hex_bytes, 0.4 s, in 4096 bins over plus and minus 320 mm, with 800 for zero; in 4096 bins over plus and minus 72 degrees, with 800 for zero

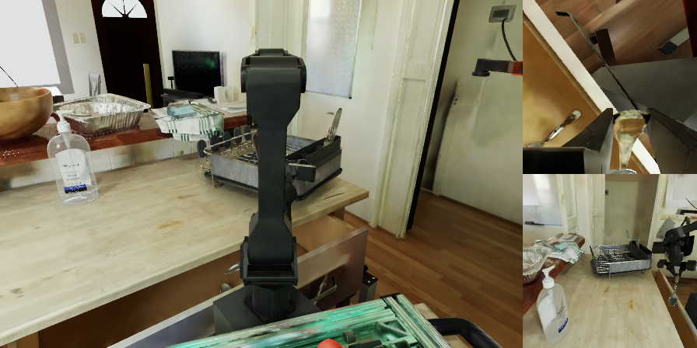R 56 369 612, 25 93 -27, -2 -27 -96, 18. Camera 451, 0 39 92, 100 0 0

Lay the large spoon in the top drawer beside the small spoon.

7017A88D087178C9EDFFF
